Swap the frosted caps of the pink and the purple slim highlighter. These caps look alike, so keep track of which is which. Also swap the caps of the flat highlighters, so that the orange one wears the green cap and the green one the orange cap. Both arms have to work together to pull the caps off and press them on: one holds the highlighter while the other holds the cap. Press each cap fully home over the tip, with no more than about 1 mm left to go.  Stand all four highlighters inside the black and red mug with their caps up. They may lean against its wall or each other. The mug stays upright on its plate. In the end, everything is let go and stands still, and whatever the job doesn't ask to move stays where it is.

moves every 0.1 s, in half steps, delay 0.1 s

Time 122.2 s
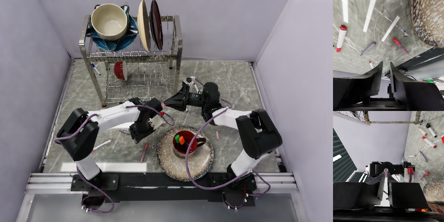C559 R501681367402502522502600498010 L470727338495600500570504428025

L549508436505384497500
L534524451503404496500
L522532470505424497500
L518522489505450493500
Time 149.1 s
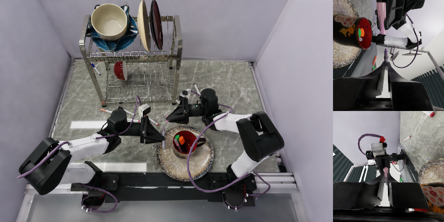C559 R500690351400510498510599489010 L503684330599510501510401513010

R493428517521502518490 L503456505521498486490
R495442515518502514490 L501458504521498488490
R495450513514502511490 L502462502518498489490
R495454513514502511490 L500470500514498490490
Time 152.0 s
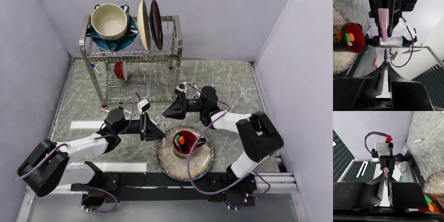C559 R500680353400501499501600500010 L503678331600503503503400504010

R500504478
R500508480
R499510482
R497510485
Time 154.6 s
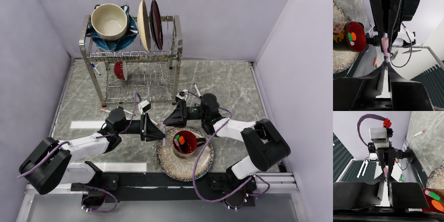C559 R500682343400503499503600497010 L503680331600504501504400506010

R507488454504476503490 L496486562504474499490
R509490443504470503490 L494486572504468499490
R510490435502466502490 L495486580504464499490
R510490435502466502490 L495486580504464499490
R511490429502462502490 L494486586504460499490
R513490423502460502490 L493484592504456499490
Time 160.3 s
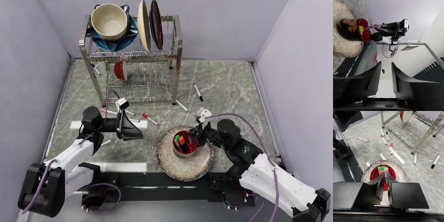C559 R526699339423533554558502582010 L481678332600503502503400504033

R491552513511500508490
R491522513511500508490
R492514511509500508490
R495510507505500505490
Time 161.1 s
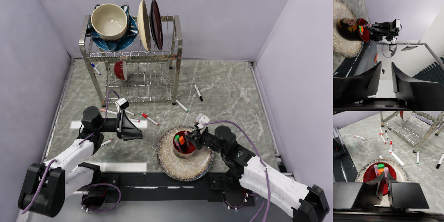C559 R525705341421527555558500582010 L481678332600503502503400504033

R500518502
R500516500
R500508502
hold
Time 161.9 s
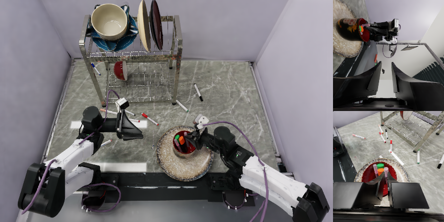C559 R524707341421528555558500582010 L481678332600503502503400504033

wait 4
R500502498500500498514
R500502498500500498511
R502502498500500498510
hold
hold
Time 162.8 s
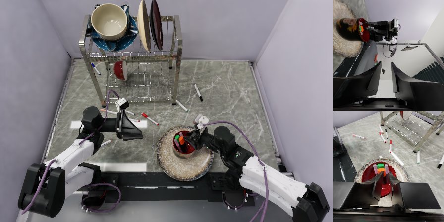C559 R524707341421528555558500582021 L481678332600503502503400504033

hold
R502476498
R502450500
R507400495500500500540
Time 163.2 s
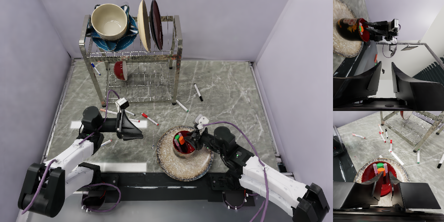C559 R525707340422530555558500582021 L481678332600503502503400504033

R511344496504500503540
R518344489503500505540
R528380481500500500529
R524446478495498495524
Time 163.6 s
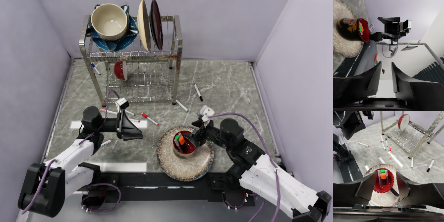C559 R526683341421523557559498581075 L481678332600503502503400504033

R514488482489496492512
R507498487493496495500
R501488492
R499478496
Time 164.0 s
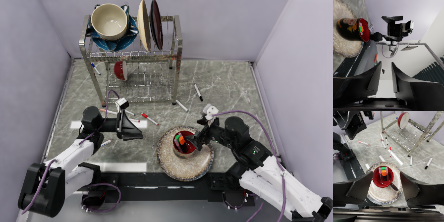C559 R529685338423530556558500581087 L481678332600503502503400504033

R496474497
R496474499
R498480500
R498490502
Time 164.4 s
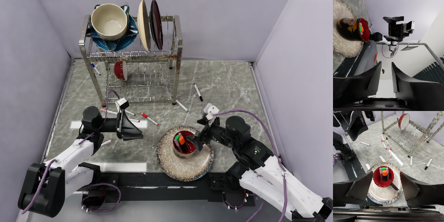C559 R528682338421528555557500582087 L481678332600503502503400504033

R500498502
hold
hold
hold
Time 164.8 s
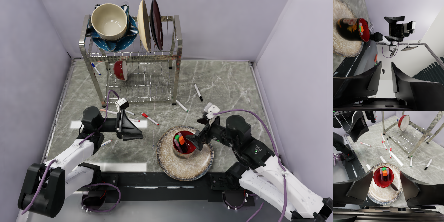C559 R528682338421528555557500582087 L481678332600503502503400504033

hold
hold
hold
hold
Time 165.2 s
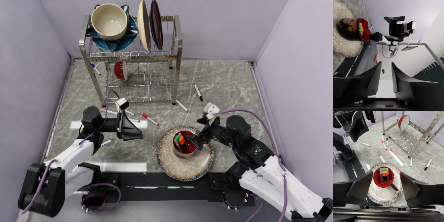C559 R528682338421528555557500582087 L481678332600503502503400504033

hold
hold
hold
hold
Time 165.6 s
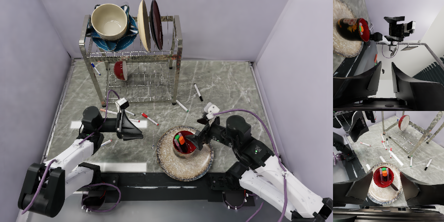C559 R528682338421528555557500582087 L481678332600503502503400504033

hold
hold
hold
hold
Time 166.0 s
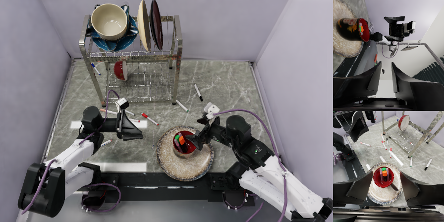C559 R528682338421528555557500582087 L481678332600503502503400504033

done
